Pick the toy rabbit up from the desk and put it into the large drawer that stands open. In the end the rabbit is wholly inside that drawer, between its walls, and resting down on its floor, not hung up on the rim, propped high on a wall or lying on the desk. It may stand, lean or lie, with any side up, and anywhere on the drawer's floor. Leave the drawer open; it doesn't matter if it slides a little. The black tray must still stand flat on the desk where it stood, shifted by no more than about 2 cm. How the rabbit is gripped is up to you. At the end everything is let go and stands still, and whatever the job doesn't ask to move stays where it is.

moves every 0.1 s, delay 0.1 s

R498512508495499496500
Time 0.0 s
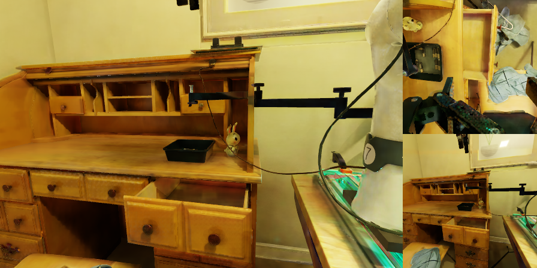C511 R494458371508597523477525406083e603391324

R497525516491498491500
R496531520488497489500
R493536523486497486500
R490536525486496485500
R489531523487496485500
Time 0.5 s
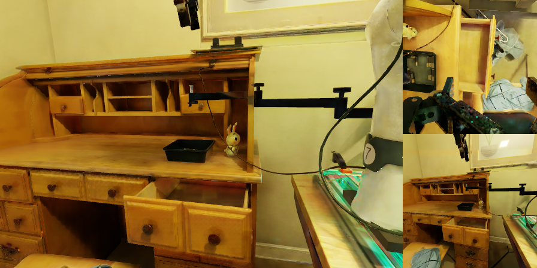C511 R494468377518597515482518403083e595389328

R490531524488496484500
R490531525488496483500
R491530524489496483500
R490531526490495482500
R490532527491495481500
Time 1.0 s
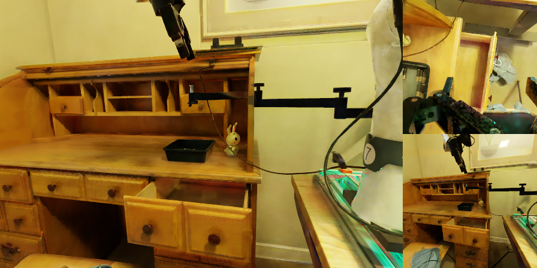C511 R493482385535593505490509401083e575388336

R490531528492495481500
R491531531494494481500
R492532535496493480500
R492530535498493480500
R493530536499493480500
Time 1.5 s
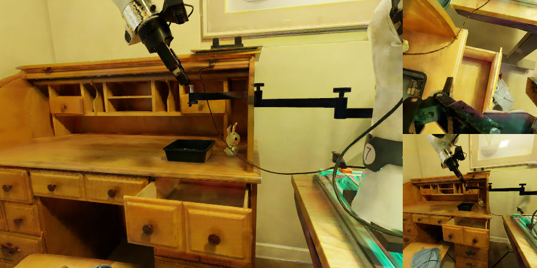C511 R491497394554584501498503400083e554394345

R493530537500494480500
R494529537500494480500
R496529539501494480500
R498528541502494480500
R499527541502495480500
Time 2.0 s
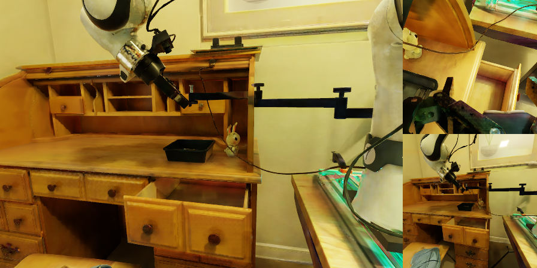C511 R491510405572569506507502400083e535406352

R502525542503496480500
R503524544505496481500
R505523545506496481500
R502514534504497486500
R505511533505499486500
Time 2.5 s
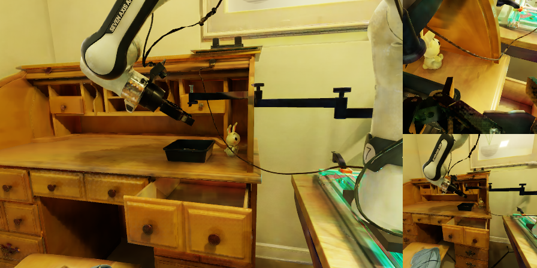C511 R494522418585551514513505401083e521421358

R508509536507499486500
R511509541508499485500
R509507535507499487500
R512508535507501488500
R515508536508502488500
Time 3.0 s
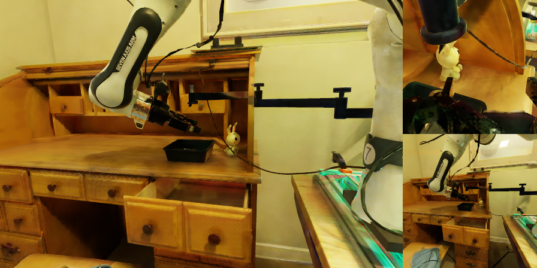C511 R499529430591537518515510402083e515434362

R518507540509503488500
R514505533508503490500
R515505532508505491500
R515504530508506492500
R514502529508507493500
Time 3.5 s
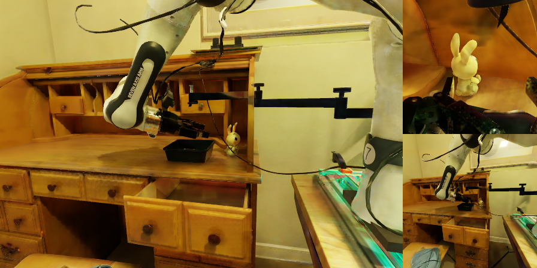C511 R507533441595524518514516402083e512445367

R513502526508507495500
R511502522507506496500
R509501518506505497500
R506499514506505497500
R503497509505504498500
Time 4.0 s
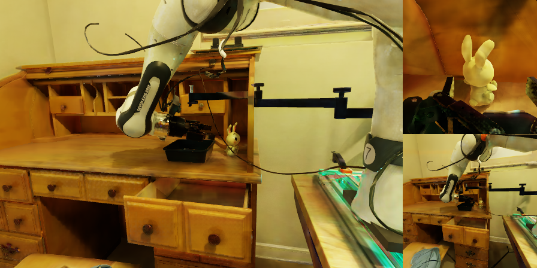C511 R513536449597519513508521403083e512454371

R502497507504504498500
R502497507504504498500
R504498507504504499500
R505499507504504499500
R505499506504504499500
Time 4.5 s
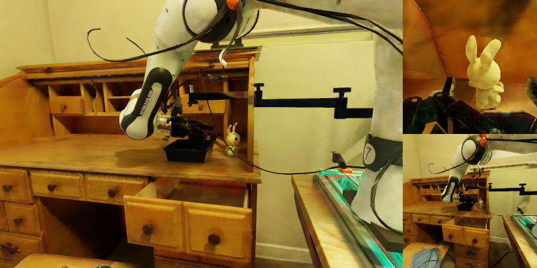C511 R515536451598517510506523403083e512457373

R503498504503504499500
R501497503503503499500
R499497501502503500500
R498496501502502500500
R498496500502502500500
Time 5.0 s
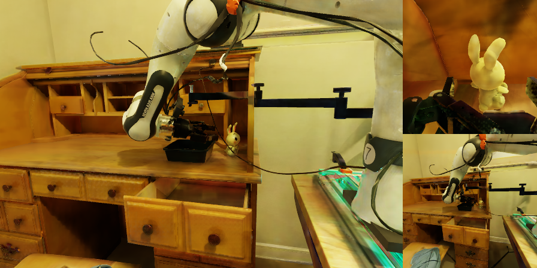C511 R516537452598517509505524403083e513459374

R498496500502503500500
R499497500502502500500
hold
hold
hold
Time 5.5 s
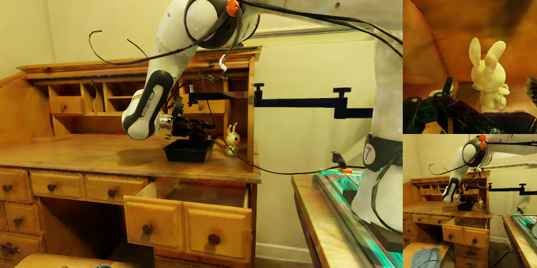C511 R516536453598516508504526404083e513459375

hold
hold
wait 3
R511505501500504501500
R522510503501508502500
R522510504501508502500
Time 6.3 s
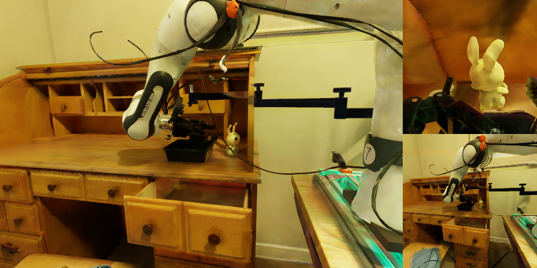C511 R517537452598517506502526404083e513460376

R526510505501508503500
R525510503501507503500
R521509501501505504500
R519508499501503504500
R517508498501501504500
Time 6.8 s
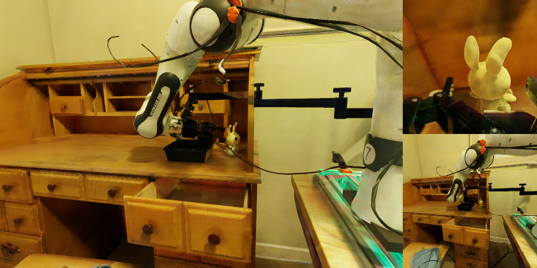C511 R526540453598519495490527404083e516460380

R515506497501501504500
R514503497500500505500
R513502498500500505500
R513501498500500505500
R513501497500500505500
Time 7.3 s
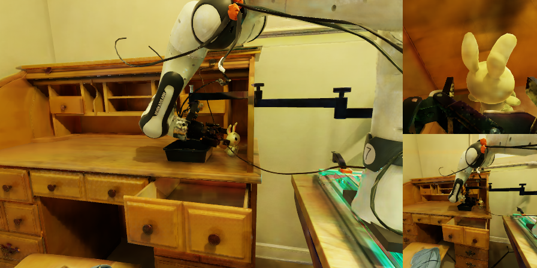C511 R530542453597521493487528405083e518458381

R513502497500500505500
R511502497500499504460
R508501497500499504460
R506501497500499503460
R504500498500499503460
